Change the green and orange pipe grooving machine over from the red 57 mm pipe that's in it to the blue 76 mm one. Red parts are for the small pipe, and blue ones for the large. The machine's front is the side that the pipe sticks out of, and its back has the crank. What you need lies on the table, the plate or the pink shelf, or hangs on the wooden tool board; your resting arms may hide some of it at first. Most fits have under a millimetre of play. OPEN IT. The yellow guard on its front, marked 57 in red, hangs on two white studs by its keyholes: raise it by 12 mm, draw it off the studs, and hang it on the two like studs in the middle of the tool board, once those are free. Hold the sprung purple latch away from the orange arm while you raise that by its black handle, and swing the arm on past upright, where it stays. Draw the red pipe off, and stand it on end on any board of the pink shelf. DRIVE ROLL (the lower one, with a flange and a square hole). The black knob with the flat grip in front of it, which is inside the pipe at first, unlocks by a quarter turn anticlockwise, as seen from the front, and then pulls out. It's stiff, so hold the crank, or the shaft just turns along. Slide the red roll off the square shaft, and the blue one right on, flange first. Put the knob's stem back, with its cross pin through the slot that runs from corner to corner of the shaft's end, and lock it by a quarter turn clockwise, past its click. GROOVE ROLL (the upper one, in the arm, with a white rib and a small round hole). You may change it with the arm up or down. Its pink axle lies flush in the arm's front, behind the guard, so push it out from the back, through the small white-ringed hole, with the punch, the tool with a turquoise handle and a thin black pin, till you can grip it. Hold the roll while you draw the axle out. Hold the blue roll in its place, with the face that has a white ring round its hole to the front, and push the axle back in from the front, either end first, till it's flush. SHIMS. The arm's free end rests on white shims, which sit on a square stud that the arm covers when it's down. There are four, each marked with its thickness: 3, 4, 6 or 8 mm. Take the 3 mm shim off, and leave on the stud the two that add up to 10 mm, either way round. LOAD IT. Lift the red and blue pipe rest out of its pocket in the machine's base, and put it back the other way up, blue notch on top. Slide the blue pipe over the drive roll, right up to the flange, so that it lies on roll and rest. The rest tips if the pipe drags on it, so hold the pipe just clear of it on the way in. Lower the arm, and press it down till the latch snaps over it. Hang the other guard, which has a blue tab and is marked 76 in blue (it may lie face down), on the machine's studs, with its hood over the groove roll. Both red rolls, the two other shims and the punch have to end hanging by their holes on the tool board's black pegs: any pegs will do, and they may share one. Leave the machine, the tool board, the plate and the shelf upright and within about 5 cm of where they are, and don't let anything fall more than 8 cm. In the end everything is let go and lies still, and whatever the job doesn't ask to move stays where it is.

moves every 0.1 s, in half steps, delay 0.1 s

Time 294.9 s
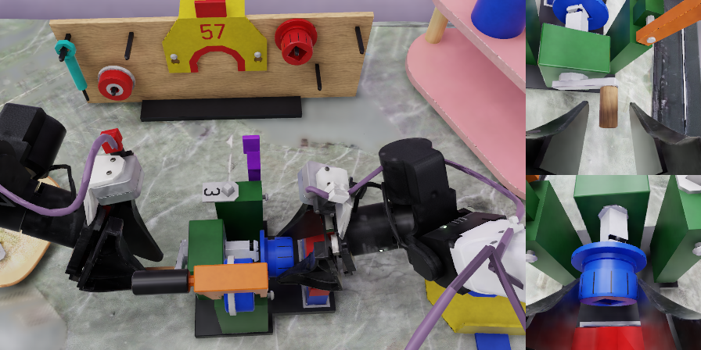C559 R502652310404528495497507600054 L468641301588545487504465406043

R498474507505496506490
R498474507505496506490
R498474507505496506490
R498474507504496505490
R498476507504496505490
R499480506504496505490
R503488500
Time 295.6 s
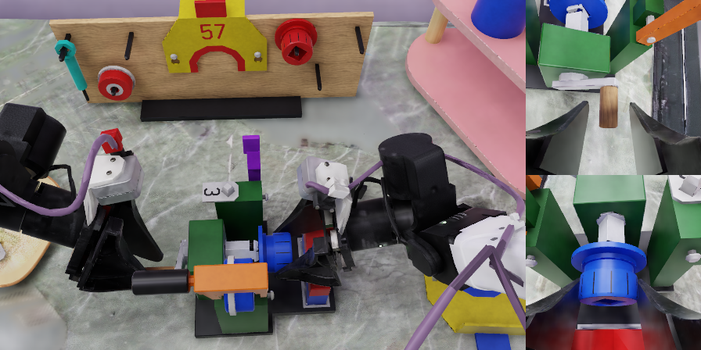C559 R502650311404526495496506600054 L468641301588545487504465406043

R503496497
R502496496
hold
hold
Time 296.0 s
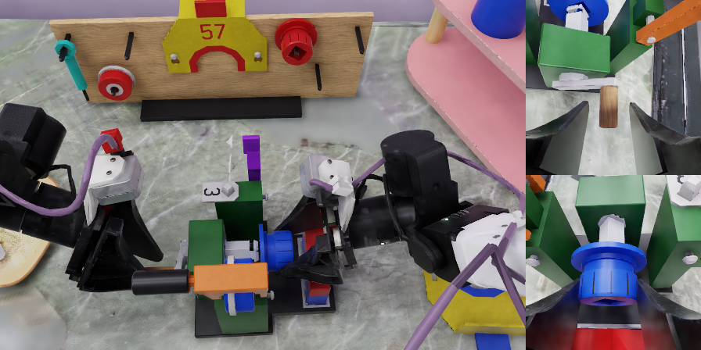C559 R502649311403525494495506600054 L468641301588545487504465406043

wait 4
R498502501
R497502503
R495502504
R494502505
R492502506500502500490
R492502506
R494502505
R495502504
R495504504
R495504504
